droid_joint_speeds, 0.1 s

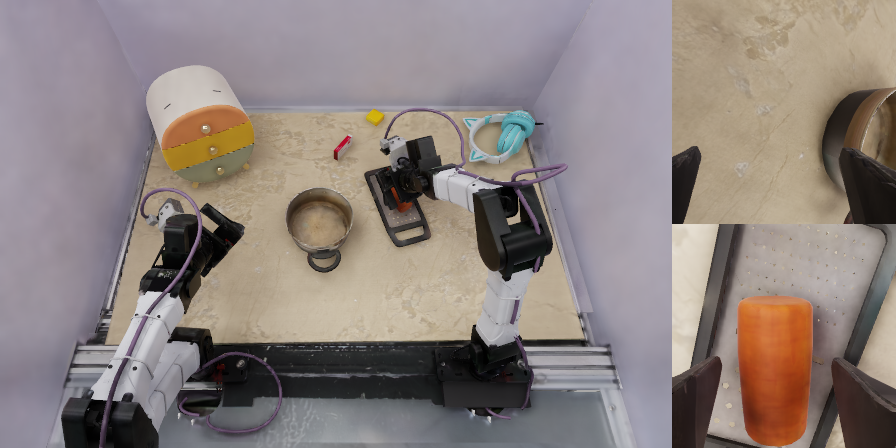R joints 17 113 70 -10 -9 -12, 435 -149 34, 51 32 -80, 53 -85 0, 71. L joints -4 44 24 -19 -3 -50, 256 264 119, 77 -1 -64, 46 -68 57, 90. Camera -161 18 974, 47 0 -88, 0 -100 0

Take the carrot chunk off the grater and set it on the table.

[-0.01, 0.00, 0.00, 0.02, -0.05, -0.01, 0.26, 0.00, 0.00, 0.00, 0.00, 0.00, 0.00, 0.00]
